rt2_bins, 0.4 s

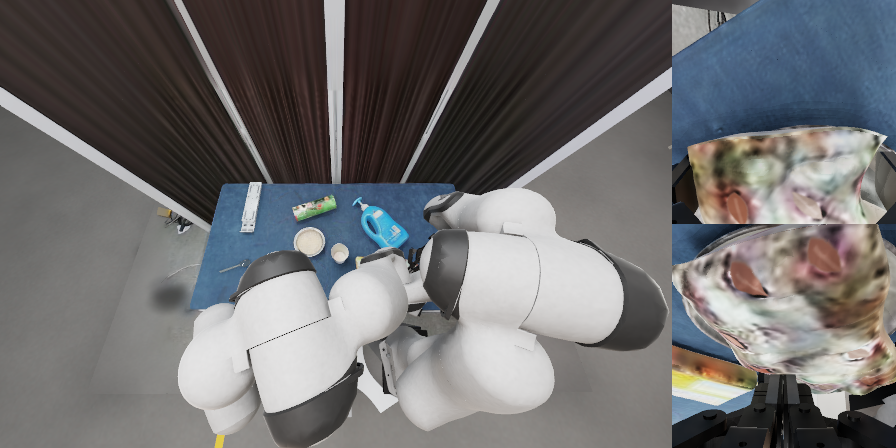R 266 -271 75, -49 54 -68, -74 -67 -1, 1. L 204 -256 28, 4 -3 -100, 46 89 -1, 85. Camera 121 -1 898, 38 3 -93, 4 -100 -1

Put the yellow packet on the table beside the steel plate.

0 128 128 127 128 128 128 255 128 128 139 128 128 128 0
